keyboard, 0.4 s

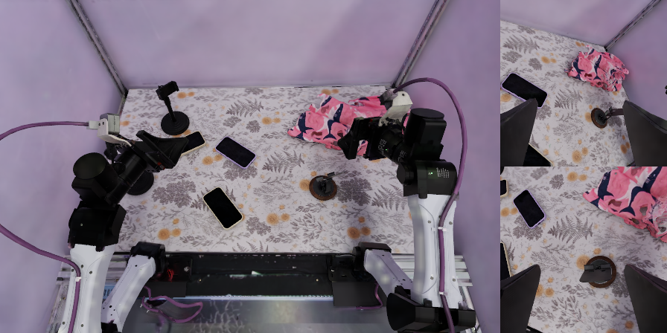R 247 633 441, -36 45 82, 93 22 29, 86. L -206 578 407, 45 4 89, 73 -59 -35, 86. Camera 955, -3 87 50, 100 3 0

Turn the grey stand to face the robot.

R> a1 f55 s14 k5 q1 l6
